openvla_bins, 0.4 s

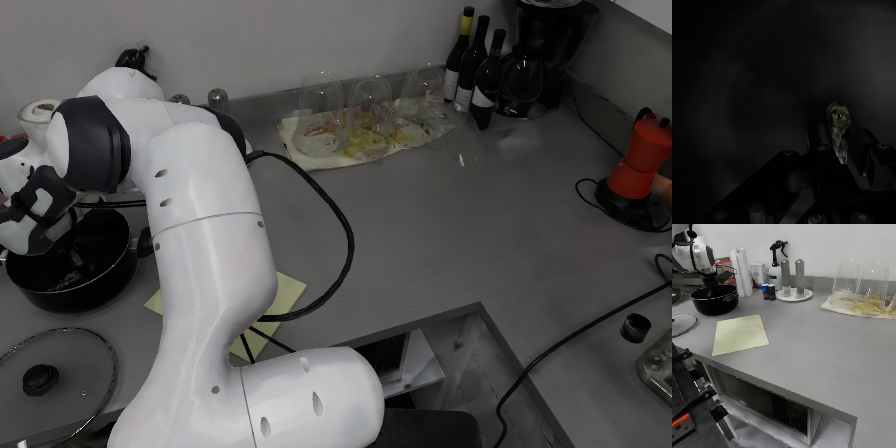R -558 102 1076, 0 68 73, 66 55 -51, 19. Camera 874, 0 -69 -73

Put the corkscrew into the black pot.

128 129 127 125 128 128 104
